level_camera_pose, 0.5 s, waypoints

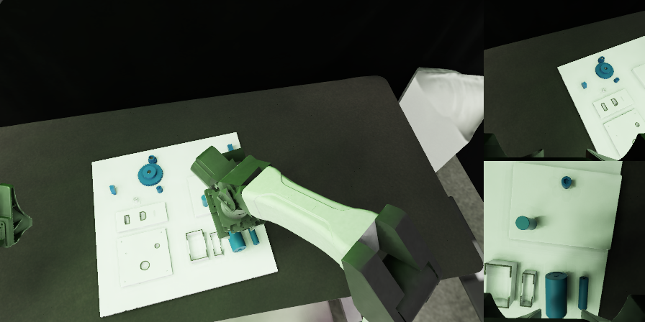R -7 757 273, -9 97 23, 94 0 34, 48. L -407 618 240, 13 72 68, 99 -2 -16, 51. Camera 827, 0 86 51, 100 0 0
R498689318491597523594500534048 L398654310513572568599498484051

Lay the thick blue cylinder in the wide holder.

R497690318491597522594501534048
